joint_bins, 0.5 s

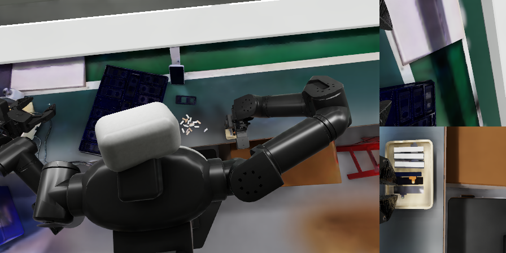R joints -105 -66 156 -120 52 -15 39, 226 -321 31, 0 0 -100, -2 100 0, 12. L joints 13 16 44 -131 -18 55 -80, 376 446 249, 74 -31 -60, -38 -92 1, 92. Camera 15 -100 1197, 20 -2 -98, -11 -99 0

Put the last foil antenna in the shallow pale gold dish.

119 123 129 124 127 121 132 42 128 128 128 128 128 128 128 255
